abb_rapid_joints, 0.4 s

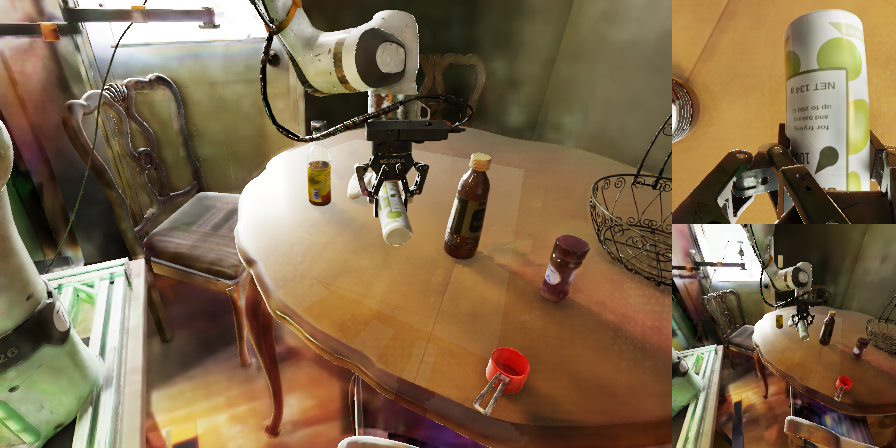R joints 40 34 -21 -107 -3 129 -47, 570 167 89, -8 -28 -96, -94 33 -2, 51. Camera 228 -396 483, 31 78 -55, 93 -37 1
MoveAbsJ [40.2,33.6,-21.0,-107.1,-3.4,129.2,-47.2], vmax, fine, tool0;
g_MoveTo 51.5;

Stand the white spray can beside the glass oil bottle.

MoveAbsJ [30.6,19.2,-11.2,-125.3,14.9,147.4,-68.3], vmax, fine, tool0;
g_MoveTo 11.0;
